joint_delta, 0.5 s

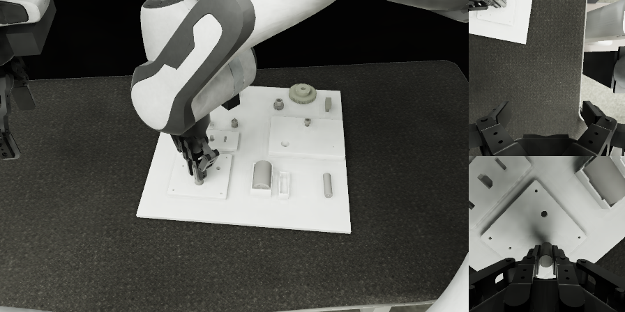R joints 15 25 18 -124 -12 141 52, 449 46 50, -8 -5 -100, -82 -57 10, 15. L joints 1 -40 1 -154 0 111 46, 323 255 296, -4 -1 -100, -100 -1 4, 85. Camera -124 14 706, 67 -4 -74, -8 -100 -1

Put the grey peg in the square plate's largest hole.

R500474493438480596518485
